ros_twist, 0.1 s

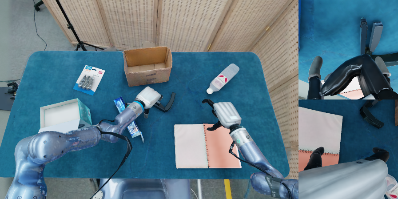R 434 -267 121, 13 42 -90, 97 15 21, 105, tips 10 68 137, 5 159 139, -8 82 87, -26 81 81, -40 82 67. L 488 -31 59, -27 -30 -91, 81 -59 -5, 97, tips 20 74 130, 31 160 134, 33 87 88, 41 86 64, 54 82 51. Camera 216 -19 821, 38 1 -93, 2 -100 0

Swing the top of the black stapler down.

right_twist: {linear: {x: 0.082, y: 0.084, z: -0.080}, angular: {x: -0.03, y: 0.38, z: 0.11}}
right_gripper: {position: 0.105}
right_thumb: {thumb_x: 0.000, thumb_y: 0.000, thumb_z: 0.000}
right_index: {index_x: 0.000, index_y: 0.000, index_z: 0.000}
right_middle: {middle_x: 0.000, middle_y: 0.000, middle_z: 0.000}
right_ring: {ring_x: 0.000, ring_y: 0.000, ring_z: 0.000}
right_little: {little_x: 0.000, little_y: 0.000, little_z: 0.000}
left_twist: {linear: {x: -0.015, y: 0.032, z: 0.002}, angular: {x: 0.05, y: -0.01, z: -0.08}}
left_gripper: {position: 0.103}
left_thumb: {thumb_x: 0.000, thumb_y: 0.000, thumb_z: 0.000}
left_index: {index_x: 0.000, index_y: 0.000, index_z: 0.000}
left_middle: {middle_x: 0.000, middle_y: 0.000, middle_z: 0.000}
left_ring: {ring_x: 0.000, ring_y: 0.000, ring_z: 0.000}
left_little: {little_x: 0.000, little_y: 0.000, little_z: 0.000}
